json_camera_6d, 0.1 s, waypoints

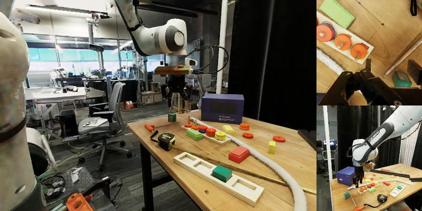R 82 2 703, 3 97 23, -91 -7 40, 57. Camera 261, -3 -98 -21
{"arm": {"position": [0.082, 0.002, 0.703], "rotation": [-0.408, 0.223, -0.885, -0.913, -0.069, 0.403], "gripper": 0.057}}

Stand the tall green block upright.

{"arm": {"position": [0.080, 0.006, 0.757], "rotation": [-0.507, 0.194, -0.840, -0.861, -0.079, 0.502], "gripper": 0.057}}
